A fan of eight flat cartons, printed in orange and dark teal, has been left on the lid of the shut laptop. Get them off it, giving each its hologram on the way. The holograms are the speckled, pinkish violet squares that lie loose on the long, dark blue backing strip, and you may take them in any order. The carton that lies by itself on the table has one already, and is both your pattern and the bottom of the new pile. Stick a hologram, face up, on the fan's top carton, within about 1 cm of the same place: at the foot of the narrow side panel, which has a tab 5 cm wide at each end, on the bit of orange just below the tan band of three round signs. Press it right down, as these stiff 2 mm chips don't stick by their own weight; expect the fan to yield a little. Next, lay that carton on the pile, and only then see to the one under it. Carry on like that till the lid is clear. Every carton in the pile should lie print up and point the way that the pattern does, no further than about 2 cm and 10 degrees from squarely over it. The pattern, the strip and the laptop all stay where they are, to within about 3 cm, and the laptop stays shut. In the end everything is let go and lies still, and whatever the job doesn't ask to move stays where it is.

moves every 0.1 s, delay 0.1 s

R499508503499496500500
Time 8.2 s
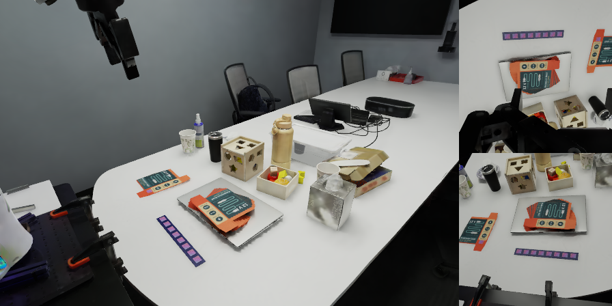C526 R450519389505596528438481576087e337460323

R498515507499492500500
R498528513497483500500
R499538518496476500500
R499554524495469499460
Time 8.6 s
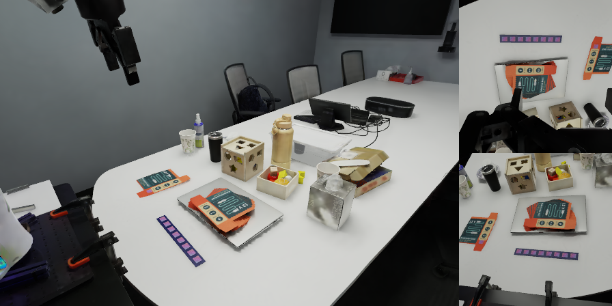C526 R448523391501596527432482571087e339459323

R500566528494464498460
R499576532493463497460
R498581533493463497460
R498583534494464497464
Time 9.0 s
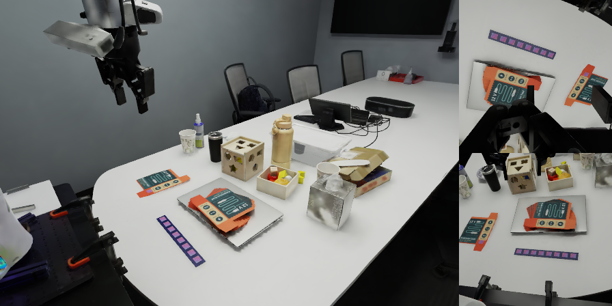C526 R446542400494598521412485545058e350454324

R499583533494465497475
R500584533494466496485
R501584532494467496495
R502585532494468495500
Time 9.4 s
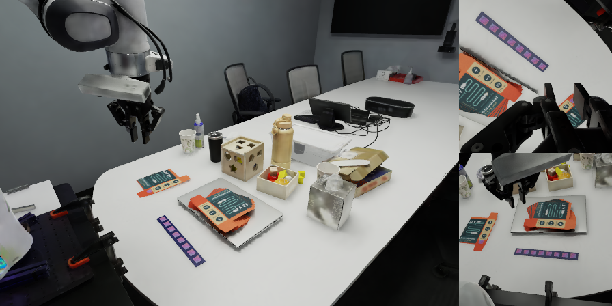C526 R443566411491599514402489514028e368447335

R502586532495468495500
R502587534496469496500
R503588533496469495500
R506589533495468494500
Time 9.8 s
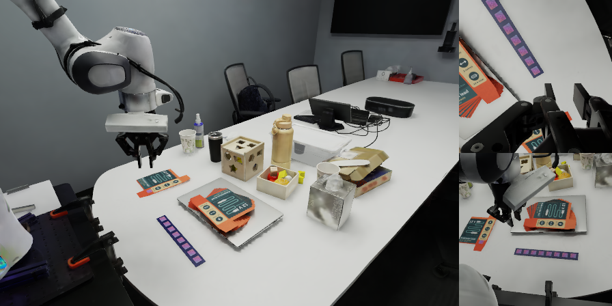C526 R440590421491599508402493483028e385444359

R510589533494466492500
R510591535494467492500
R508593535496469493500
R507586531497477496500
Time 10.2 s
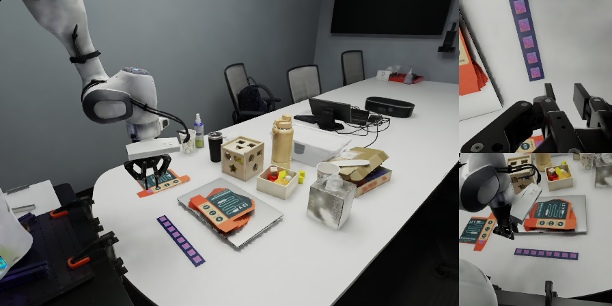C526 R439614430496600502412498453028e394453392

R508577526499484497500
R510559521500491498500
R510544518501496499500
R509529514
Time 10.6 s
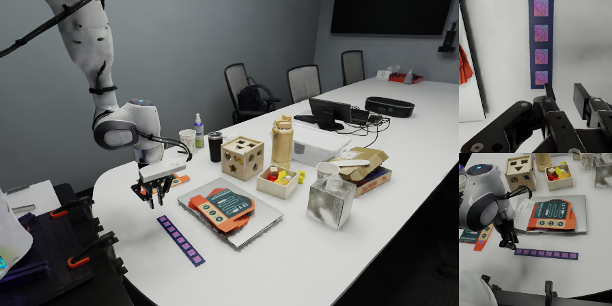C526 R438636436499600498421498439028e404469410

R508519512
R507512510503499499500
R507508508503499499500
R506504506
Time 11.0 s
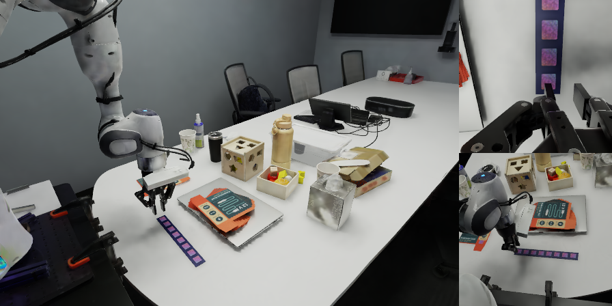C526 R439642438498600498421498438028e408475414

R506502505
R506500505
R505500505
R505500505
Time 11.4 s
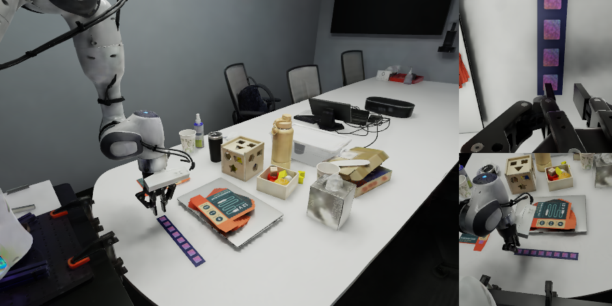C526 R439643438498600499422498438028e410476414

R504500504
R503500502
R502500501
hold
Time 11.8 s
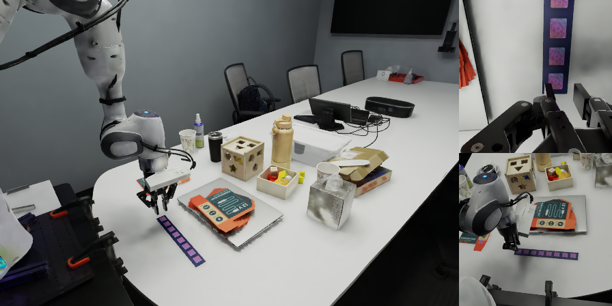C526 R440643439499600500422500438028e410477413

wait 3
R501508500
R502516501
R502519501
R502519501
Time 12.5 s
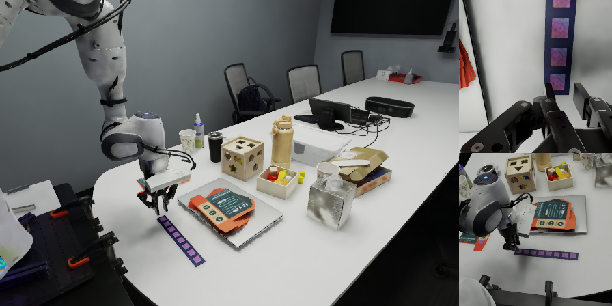C526 R440645439499600501422500438028e411478414

R502515501
R502510501
R501507501
R501505501
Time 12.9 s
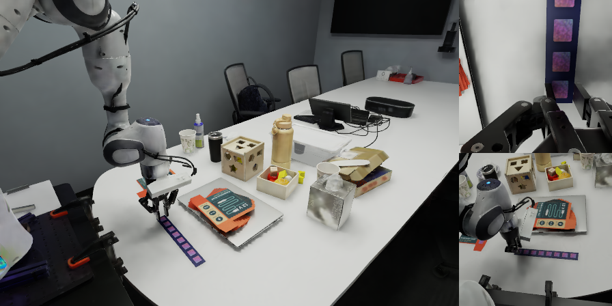C526 R440649439499600500422500438028e414482415

R501504501
R501504501
R501504501
R501504501
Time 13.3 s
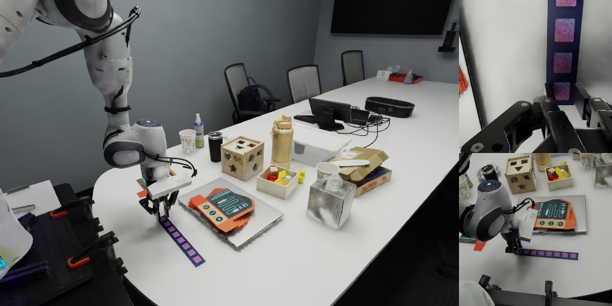C526 R440650439499600500421500438028e414483416

R500504500
R501504500
R501503500
R501502500
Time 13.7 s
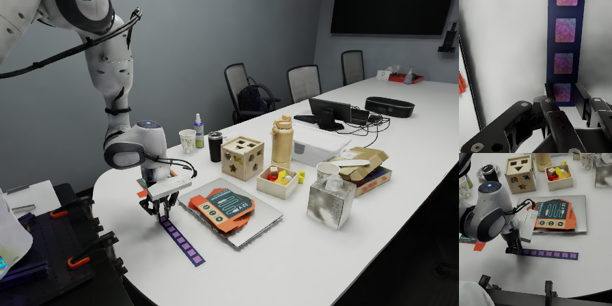C526 R440651439499600500421500438028e415484416

hold
hold
hold
R500501501500500500472
R500501500500500500472
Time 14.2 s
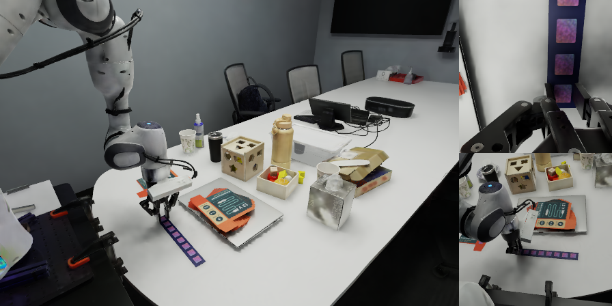C526 R441652439499600501421500438026e415484416

R500501500500500500476
R500501500499500500486
R499499500
R499497500
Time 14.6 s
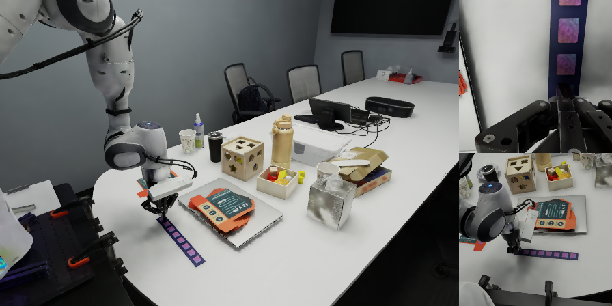C526 R441652439499600501422500438000e415484416

R501489500
R502480500
R511466503
R518454505500502500500
R533446511500503500500
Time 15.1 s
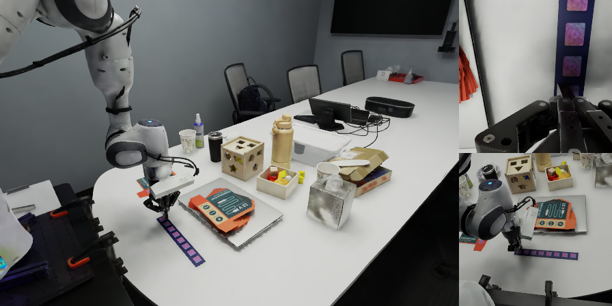C526 R444649440501600501422501437000e414482415

R545442514500504501500
R556451517500505501500
R561463520500506501500
R551481518499505501500
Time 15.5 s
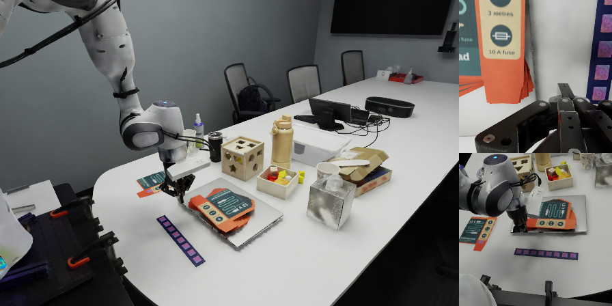C526 R460635445503600502422504438000e410475412

R540496515498504501500
R523507511498503502500
R513514507498503502500
R506514504498503502500
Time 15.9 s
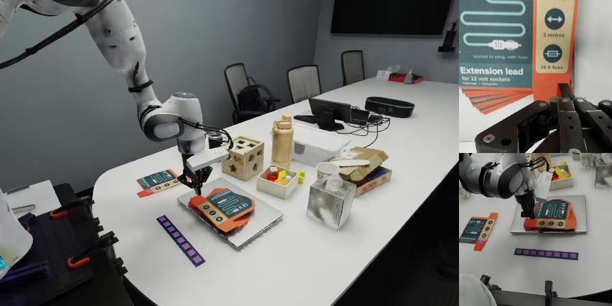C526 R473632449504600502421505439000e412476412

R502512503499503503500
R500507503499503503500
R498504504499502502500
R497502504500502502500
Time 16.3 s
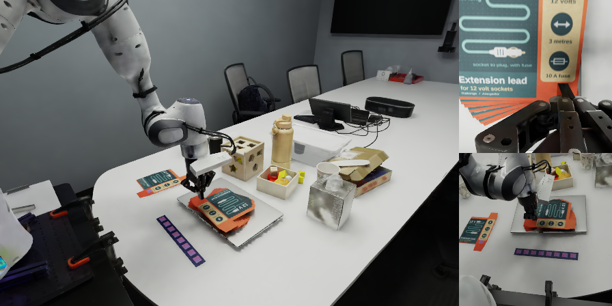C526 R474636449504600501421504439000e414480414

R496502504500502502500
R496502504500502502500
R497502504500503502500
R498502504500503502500
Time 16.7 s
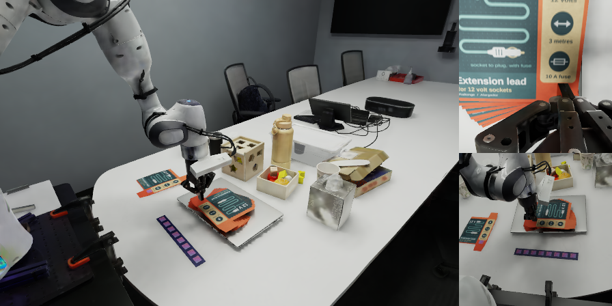C526 R474637449504600501421504439000e414481414

R498503504500503502500
R498503504500502502500
R497503504
R497501504
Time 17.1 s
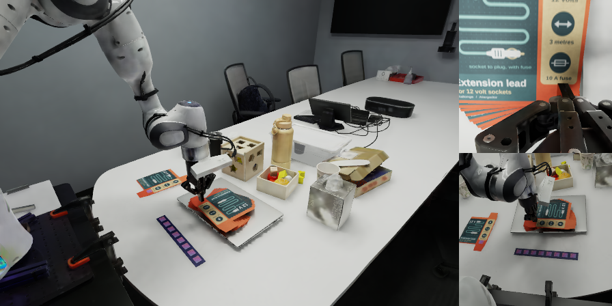C526 R474639449503600501421503439000e415482414

R497500504
R498499504
R498498504
R498498503
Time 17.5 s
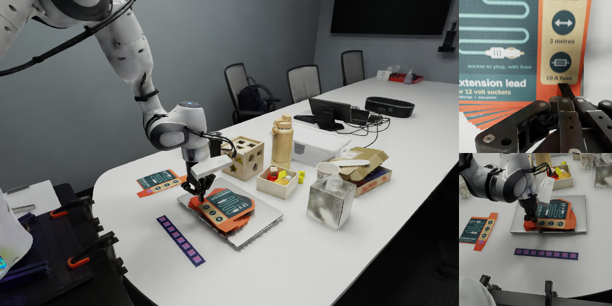C526 R474639449503600501421503439000e415482415

R497499501
R497499500
R498499500
hold
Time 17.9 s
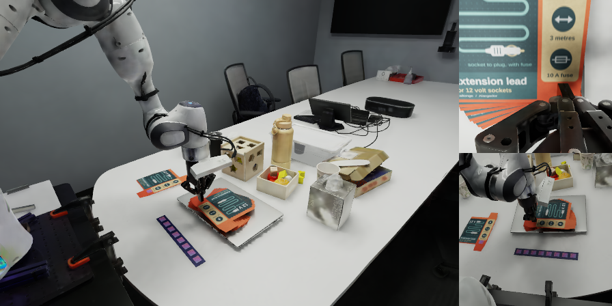C526 R474639450502600501420503441000e415482415

hold
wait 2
R500491499
R500483499
R500476499
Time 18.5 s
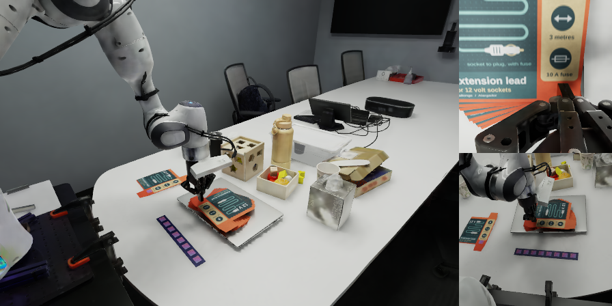C526 R474639450502600501420502441000e415482414

R499471498
R492471495
R484473491
R466482486499499500540
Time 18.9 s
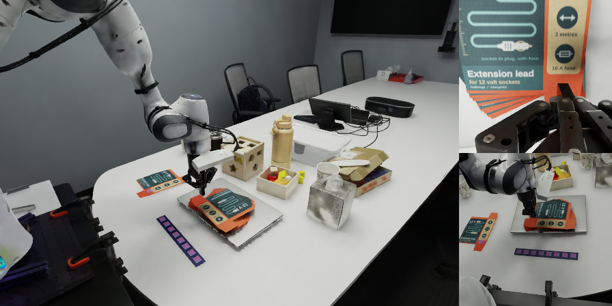C526 R475633451502600502419502441000e414478412

R452489482498499501540
R435501477498498501537
R426510476499498500527
R430517477500498499517
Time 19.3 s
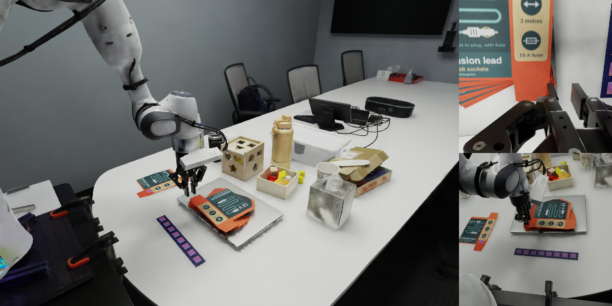C526 R462632448498600500420498440028e410474411

R439520477501498498507
R457518481
R472518485
R485517488501501497500
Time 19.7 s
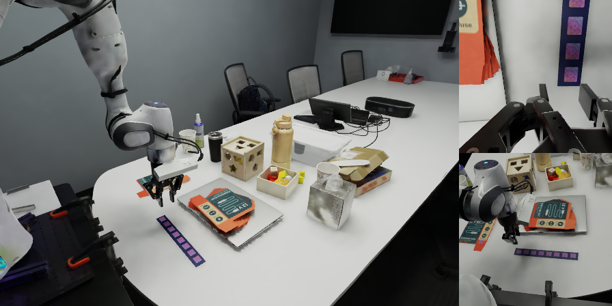C526 R443638443497600499422497437039e409473412

R493517490501502497500
R497514492501502497500
R499512494501501497500
R501510495501501497500
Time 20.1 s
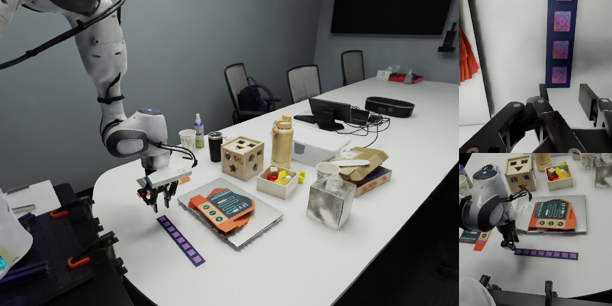C526 R440642441497600499422497437039e411476413

R502508496501501497500
R503507497501501497500
R504506498501501497500
R504505498501501497500
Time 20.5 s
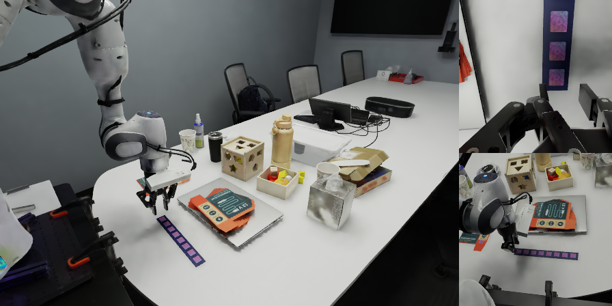C526 R439644440496600499422497438039e412477413

R505504499501501497500
R505504499501500497500
R505503499501500497500
R505503499501500497500
R503503498
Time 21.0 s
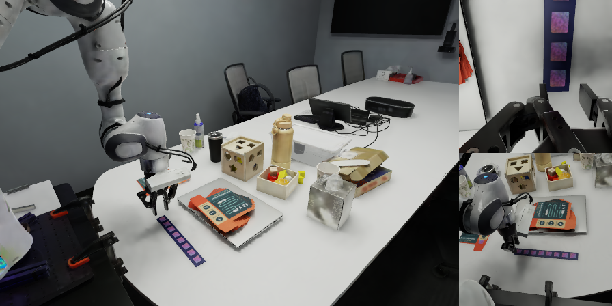C526 R439645440497600500421498438039e412478413

R502503498
R501501499
hold
hold
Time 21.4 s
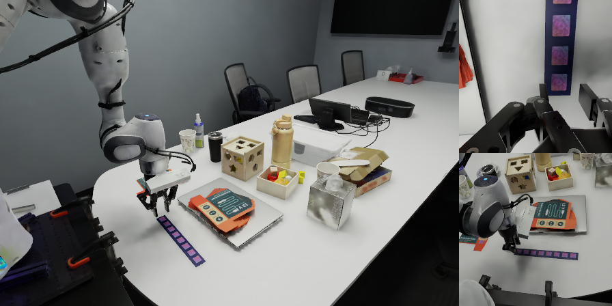C526 R440646440499600500421499438039e412479414

hold
hold
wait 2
R500503498500498500491
R500507497500496500491
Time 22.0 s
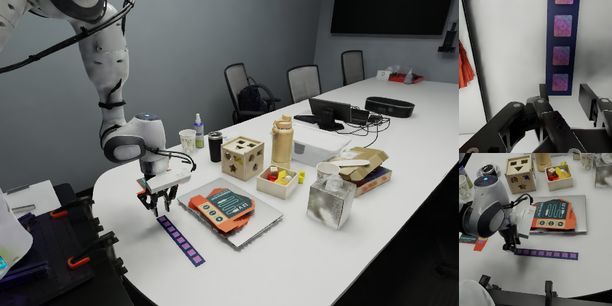C526 R440646440499600500422500437038e412479414

R500510496500497500493
R500512496
R501511497
R501510499
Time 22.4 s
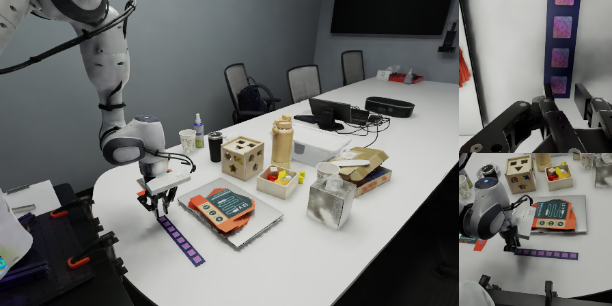C526 R440647439499600500423500436030e413480414

R502508500
R501508501
R501507500
R501507500
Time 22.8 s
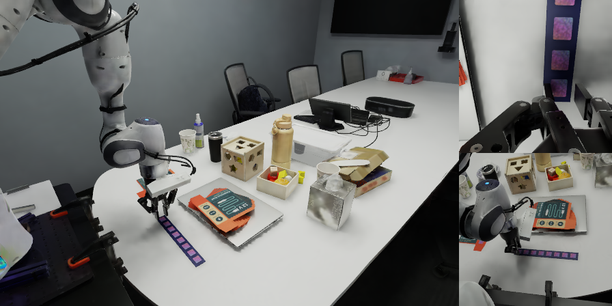C526 R440649439499600500423499436030e414482415

R502507500
R502507500
R502507500
R501507500
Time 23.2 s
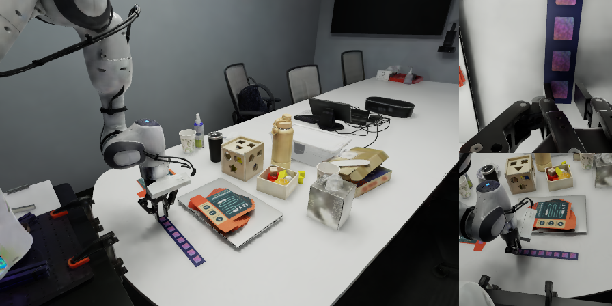C526 R440650439499600500423499436030e415483415

R501506500
R501505500
R501504500
R501504500
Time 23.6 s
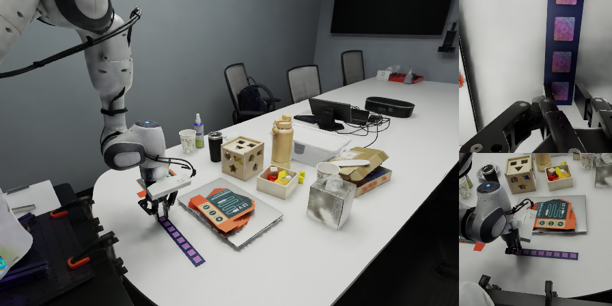C526 R440651439499600500423499436030e415483415

R501503500
R501502500
hold
hold
